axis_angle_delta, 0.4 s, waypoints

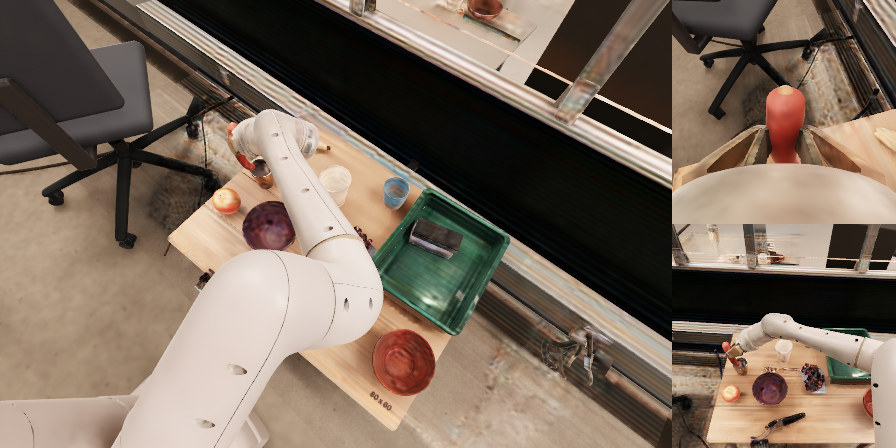R 608 299 215, 2 79 -61, 97 -17 -18, 32. Camera 331 -265 876, 35 29 -89, 64 -77 0

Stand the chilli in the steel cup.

position: 4.4 -1.4 -0.9; rotation: 0.97 0.17 -0.16 15.4; gripper: 0.0
